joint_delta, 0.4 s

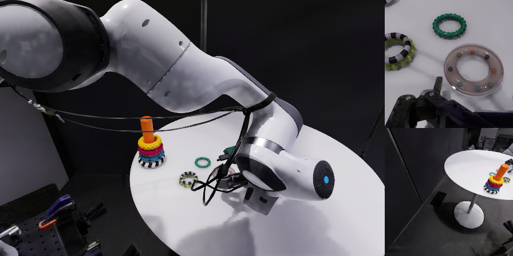R joints -24 54 -13 -83 62 102 42, 630 -205 24, 24 75 -61, 95 -31 -1, 88. Camera 190 -492 494, 60 64 -48, 72 -69 -2

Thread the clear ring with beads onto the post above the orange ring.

R512496502486509514497500
